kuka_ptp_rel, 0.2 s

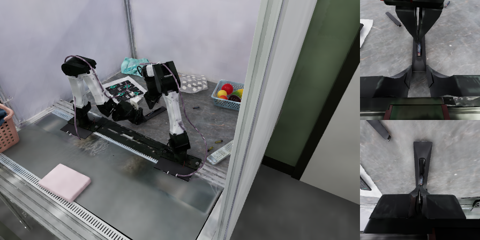R joints 51 115 90 -57 8 70, 250 4 61, 19 0 -98, -35 -94 -7, 0. L joints -80 96 23 34 -53 -32, 177 28 20, 87 -32 -38, -35 -94 -1, 44. Camera -712 -644 902, 70 33 -64, 43 -90 0

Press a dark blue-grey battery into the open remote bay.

R: PTP_REL {A1 -0.61, A2 1.57, A3 0.21, A4 0.01, A5 -0.26, A6 -0.25}
L: GRIP(0.0)
